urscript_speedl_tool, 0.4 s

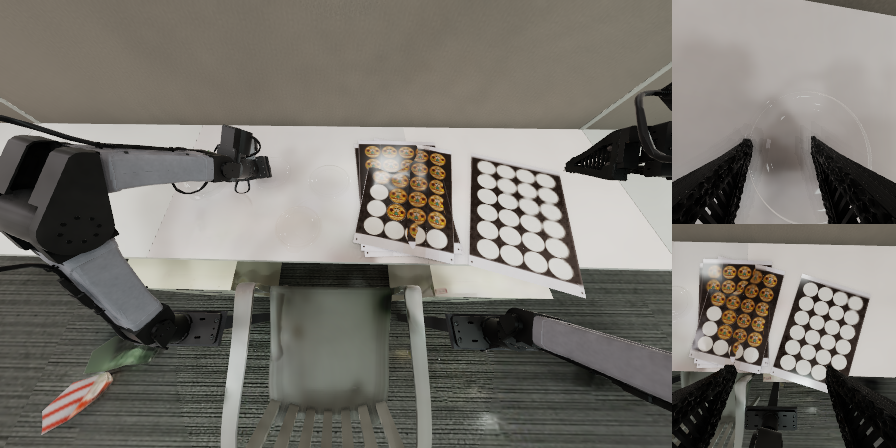R 447 247 217, 0 88 48, 100 0 -1, 94. L -270 538 452, -1 78 63, 99 -8 11, 63. Camera 562, 0 91 40, 100 0 0

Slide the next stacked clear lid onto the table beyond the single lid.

speedl(in_tool([0.000, 0.000, 0.000, 0.00, 0.00, 0.00]), a=5) # right
rq_move(0) # right
speedl(in_tool([0.041, 0.005, -0.061, -0.01, -0.03, 0.01]), a=5) # left
rq_move(81) # left
